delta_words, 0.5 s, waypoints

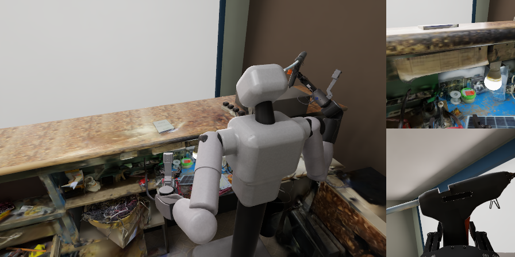R 529 338 1167, -62 -56 55, 51 24 83, 47. L -116 779 916, -5 26 96, 100 1 5, 70. Camera 961, 0 50 86, 100 0 0

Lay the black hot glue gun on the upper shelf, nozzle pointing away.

R left 174 up 79 away 55 tipnear 2 ccw 21 tipright 14 close 44
